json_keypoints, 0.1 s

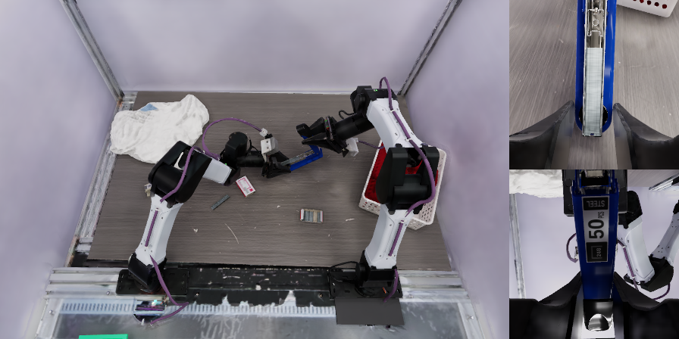R 370 -137 210, -5 79 -61, -100 -6 0, 25. L 373 -93 59, 7 -99 -10, -100 -7 -2, 36. Camera -166 -1 948, 50 2 -86, 1 -100 -1
{"right": {"points": [376.7, -231.8, 283.5, 392.5, -135.6, 210.0, 348.1, -138.5, 210.2]}, "left": {"points": [364.6, 25.7, 71.6, 344.5, -95.2, 58.7, 400.7, -91.5, 59.6]}}

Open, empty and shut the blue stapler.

{"right": {"points": [376.5, -233.3, 284.3, 380.0, -137.6, 211.3, 360.1, -138.8, 211.6]}, "left": {"points": [363.3, 27.4, 61.1, 344.5, -93.0, 45.8, 397.1, -89.6, 44.8]}}
